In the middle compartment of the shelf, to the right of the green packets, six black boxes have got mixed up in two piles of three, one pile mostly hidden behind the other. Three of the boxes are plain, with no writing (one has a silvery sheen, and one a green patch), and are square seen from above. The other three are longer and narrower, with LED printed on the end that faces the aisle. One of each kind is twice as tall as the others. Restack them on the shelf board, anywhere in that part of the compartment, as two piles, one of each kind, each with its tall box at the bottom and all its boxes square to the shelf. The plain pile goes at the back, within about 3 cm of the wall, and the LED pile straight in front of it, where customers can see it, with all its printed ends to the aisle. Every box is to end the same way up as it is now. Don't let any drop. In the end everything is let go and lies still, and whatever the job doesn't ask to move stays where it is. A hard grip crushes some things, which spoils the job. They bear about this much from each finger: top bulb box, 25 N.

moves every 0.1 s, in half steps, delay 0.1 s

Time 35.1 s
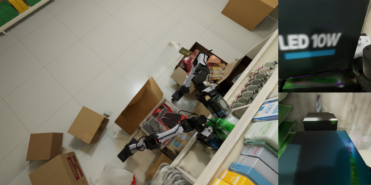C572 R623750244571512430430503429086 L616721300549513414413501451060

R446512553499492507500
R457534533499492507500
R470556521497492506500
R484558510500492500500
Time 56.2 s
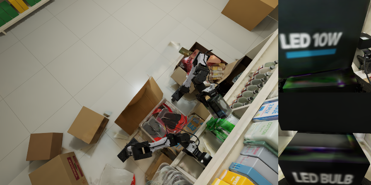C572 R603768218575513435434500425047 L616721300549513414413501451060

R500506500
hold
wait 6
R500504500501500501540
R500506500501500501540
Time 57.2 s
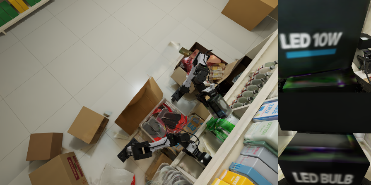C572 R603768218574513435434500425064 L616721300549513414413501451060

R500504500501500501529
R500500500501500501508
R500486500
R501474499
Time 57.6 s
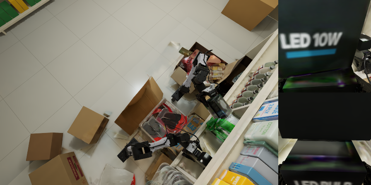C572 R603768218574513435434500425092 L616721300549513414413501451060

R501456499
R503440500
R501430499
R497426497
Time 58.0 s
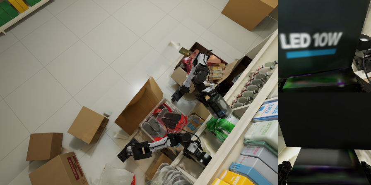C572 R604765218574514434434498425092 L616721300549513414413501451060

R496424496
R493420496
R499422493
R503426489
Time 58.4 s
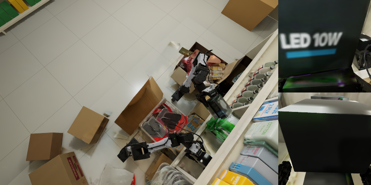C572 R605757218574514434434499425092 L616721300549513414413501451060

R510434482
R516444476
R520460478
R524476482
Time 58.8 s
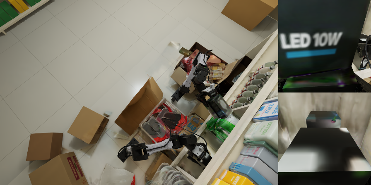C572 R607748213572512432431502427092 L616721300549513414413501451060

R523492495497494506500
R520504503499494507500
R517510509497494508500
R515510510499494507500
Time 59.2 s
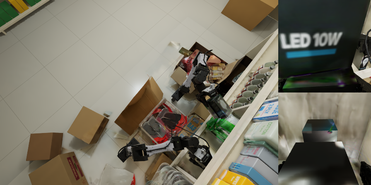C572 R608746211572512432431502428092 L616721300549513414413501451060

R513506510499494507500
R513504510499494504500
R510504507499494504500
R506504506
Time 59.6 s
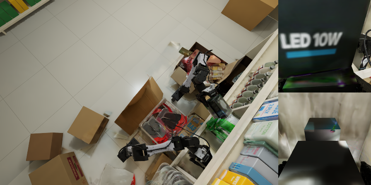C572 R609747212573513433432501426092 L616721300549513414413501451060

R504502504
hold
hold
hold
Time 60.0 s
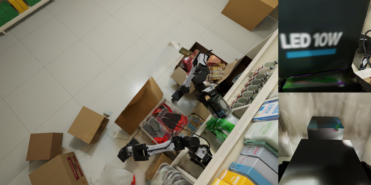C572 R610747212574514434433500425092 L616721300549513414413501451060

hold
R500498500500500500495
R500498500500500500495
R500498500500500500492
R500500500500500500492
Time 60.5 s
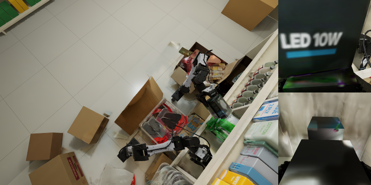C572 R610747212574513434433500425086 L616721300549513414413501451060

R500500500500500500492
R500500500500500500492
R500502500500500500492
R500500500500500500492
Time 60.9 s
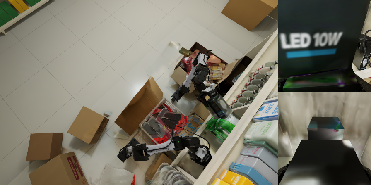C572 R610747212574513434433500425074 L616721300549513414413501451060

R500502500500500500492
R500500500500500500492
R500500500500500500492
R500500500500500500492
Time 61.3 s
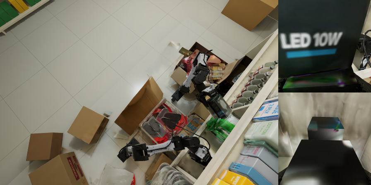C572 R610747212574514434433500425067 L616721300549513414413501451060

R500500500500500500492
R500500500500500500492
R500502500500500500495
R500500500500500500495
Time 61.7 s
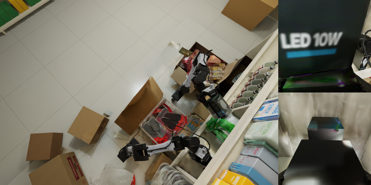C572 R610747212574514434433500425065 L616721300549513414413501451060

R500482500500500500506
R500464500
R500436500
R497414500
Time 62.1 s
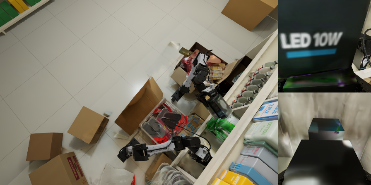C572 R610743213574514434434499425065 L616721300549513414413501451060

R499412496
R501420493
R516452479499502507500
R529478466498502510500
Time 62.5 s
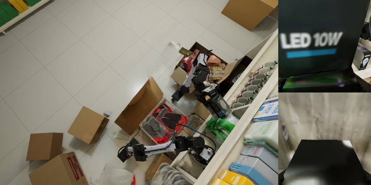C572 R611726212575511434434503425065 L616721300549513414413501451060

R543504450498502510500
R553516443498500510500
R559516443499498507500
R559508445
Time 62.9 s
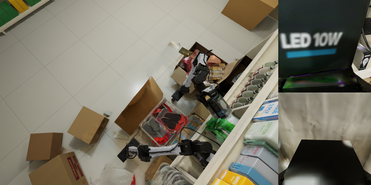C572 R620728203573514433432500427065 L616721300549513414413501451060

R556502448
R554498450
R543508461
R533520471
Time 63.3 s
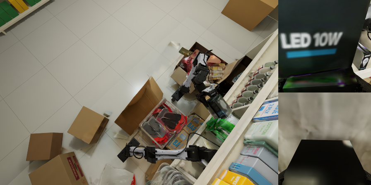C572 R629729194573514433432500426065 L616721300549513414413501451060

R517528486
R511522494
R506514497
R503514497
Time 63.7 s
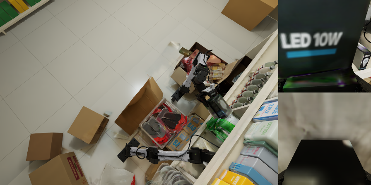C572 R631731193573514433433500426065 L616721300549513414413501451060

R500514497
R500514497
R497514497
R497514497
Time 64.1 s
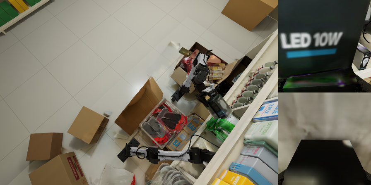C572 R632731193574513433433500426065 L616721300549513414413501451060

R497512497
R499512499
R499512499
R499512499
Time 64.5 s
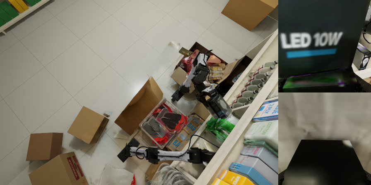C572 R631732193574512434433500425065 L616721300549513414413501451060

R499512499
R499510499
R500510497
R499510499
R499510499
R499510499
R500508497
R500508497
R499508499
R499506499
R497506500501500501530
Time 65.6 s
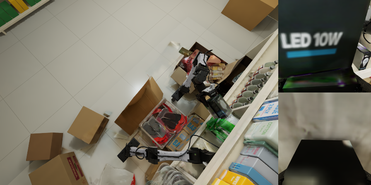C572 R631732193574512434434501425065 L616721300549513414413501451060

R496506501500500503530
R487494510499500499517
R479454521499500484500
R470426532499500476500
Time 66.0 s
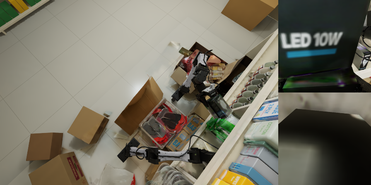C572 R631745193571524434434491425093 L616721300549513414413501451060

R460394536500500469500
R451372542500500463500
R449366545499502462500
R440378547499504465500
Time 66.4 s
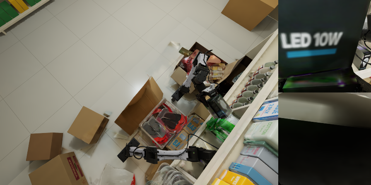C572 R626743197573525436436491424093 L616721300549513414413501451060

R434388550498504466500
R417398561499504467500
R403396573500504466500
R393388579500504460500
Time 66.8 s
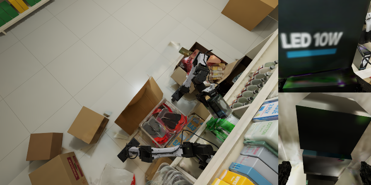C572 R616742207573527437438487423093 L616721300549513414413501450060

R389384578502504459500
R389390575503504458500
R390396571505506459500
R389406567507506462500
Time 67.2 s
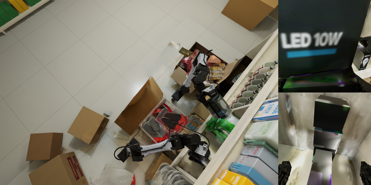C572 R600737221576524440441487420093 L616721300549513414413501450060

R385412562507504465500
R372424544509500469500
R363434528509494472500
R357442500510486473500 L489504486500498500500
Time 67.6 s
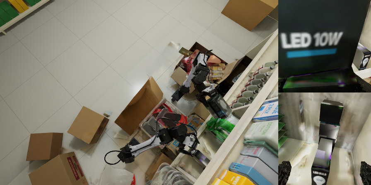C572 R582734232581521445446490416093 L616721300549513414413501450060

R359446482512480475500 L478508471
R365452465512472477500 L460514447500494500500
R376458465512464480500 L443522424500492500500
R397464472509462483500 L433528412500488500500
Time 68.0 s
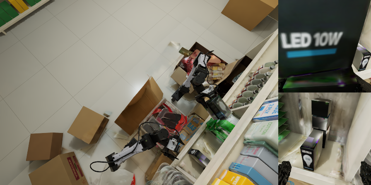C572 R559733226588519456456495410093 L612721295550513415414502449060

R415470479509462486500 L432528410497486500500
R442470489504468487500 L433524414494484503500
R460472500503472489500 L437518419491484506500
R482468510502478487500 L440510422489484506500
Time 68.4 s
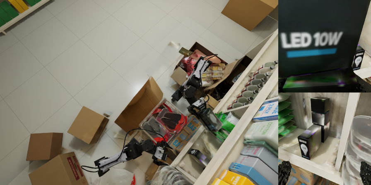C572 R545734221593520468468498405093 L600730278555516418417509446060

R493462513503486486500 L444498423486484508500
R500460511502490484500 L449492422483484508500
R500454508503494483500 L451496419484484510500
R501450507503496480500 L457502416487484507500
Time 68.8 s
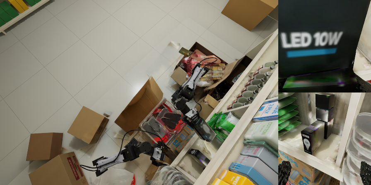C572 R544736221593523473473497404093 L591734264560515421420508441060

R500448506504496479500 L464504412489484506500
R500448503506498477500 L473508412490482504500
R501450501507498479500 L484510412490482504500
R503456503507500482500 L494508422491482503500
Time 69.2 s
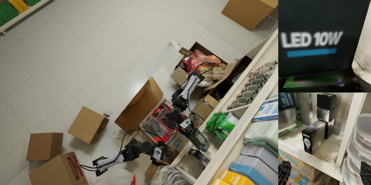C572 R545735222594521473474496404093 L584737249563515424423506437060

R501462501507500485500 L499508431493484501500
R500468500504500487500 L499502448493486501500
R499476499504500490500 L500500460494488503500
R499484499503500494500 L503498477496490501500
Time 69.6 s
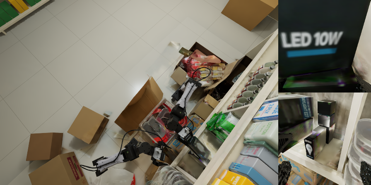C572 R545731222595516474474500404093 L583739239567514427426504433060

R499492499 L504498490497492500500
L507502499500492497500
L507504499500494497500
R500504500 L506504497500494497500
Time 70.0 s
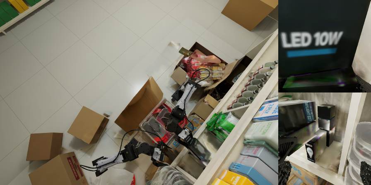C572 R545729222595515474474501404093 L582738238567513427426502432060

R500504500 L506506497500494497500
R500504500 L506506497501494499500
R500504500 L503506497
R499504501
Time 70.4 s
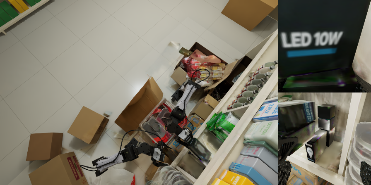C572 R545729222595515474474501404093 L583739237569513429428501431060

R499504501
R500504500
R499504499
R499504499
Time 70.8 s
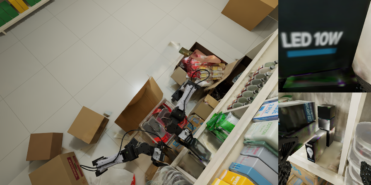C572 R545729222595515474474501404093 L583739237569513429428502430060

hold
R500504500
hold
hold
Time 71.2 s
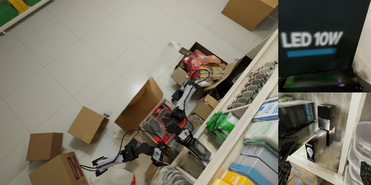C572 R545730222595515474474501404093 L583739237570513429428503430060

hold
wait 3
L511500486
L523502475
L540506455500498500500
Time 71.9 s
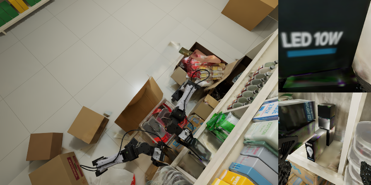C572 R545730222595516474474500403093 L585739237571513430429503429060

L546508438
L545510431
L540508430499506501500
L536502434496508501500
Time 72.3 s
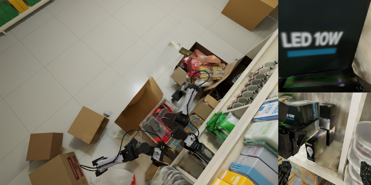C572 R545730222595516474474500403093 L596742229574514434433505426060

L532498435496510501500
L526502444496510501500
L520504449496510501500
L507512462496512501500
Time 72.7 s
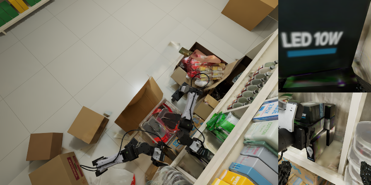C572 R545730222595516474474500403093 L603744222575514435434505425060

L497516472493512501500
L490518479493510501500
L489528483497510500500
L490526487500510500500
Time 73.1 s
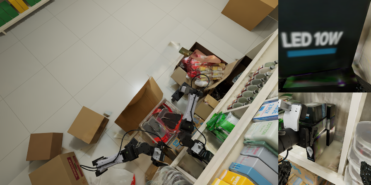C572 R545730222595516474474500403093 L604745219574513434433502426060

L490522487500508500500
L492516489500508500500
L492514489500508500500
L492516489500508500500
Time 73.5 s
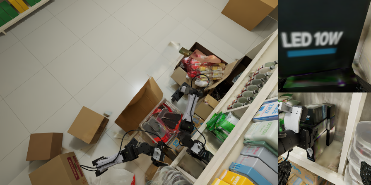C572 R545730222595516474474500403093 L604746219573513433433502426060

L492516489500508500500
L493514490501506499500
L494508494
L496504496
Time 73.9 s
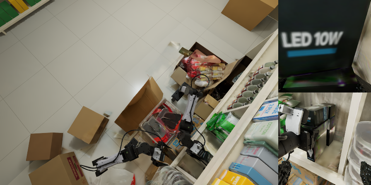C572 R545730222595516474474500403093 L603747218572513431431502428060

L499504499
hold
hold
hold
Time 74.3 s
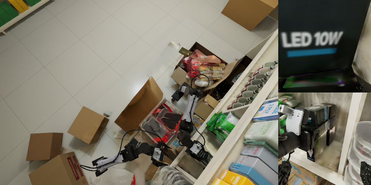C572 R545730222595516474474500403093 L603747218571513431430502428060

hold
L500502500500500500535
L499504501500500500535
L489500511501500501519
L481500521
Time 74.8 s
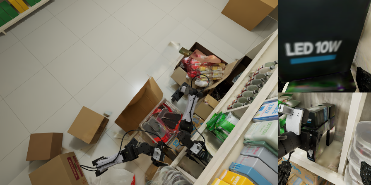C572 R545730222595516474474500403093 L603747218571512431430501428094

L471494531
L467490541
L456480552
L454470559
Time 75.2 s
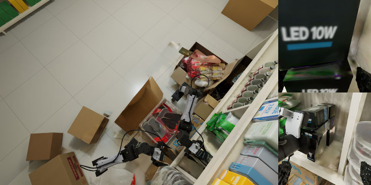C572 R545730222595516474474500403093 L599749219571514431430503429094

L451458582499502501500
L449452600497506500500
L448450610496510501500
L448450607494510503500
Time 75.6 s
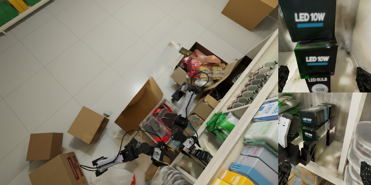C572 R545730222595516474474500403093 L589747229567514427426505433094

L462458587496508501500
L474470570
L490480549
L500484537
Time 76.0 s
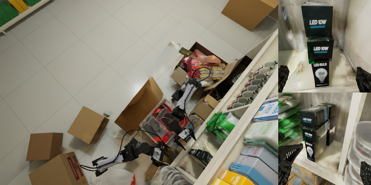C572 R545730222595516474474500403093 L583743238563513423423502437094

L505484531
L505484528
L505482528
L505482528
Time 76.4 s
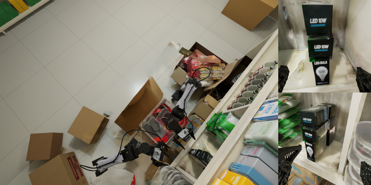C572 R545730222595516474474500403093 L583744238564513424423503436094

L504482524
L503488517
L501496507
L500504500
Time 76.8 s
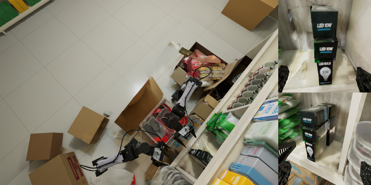C572 R545730222595516474474500403093 L584741242564512424424502435094

L499506499
L497504497
L497504497
L497502497
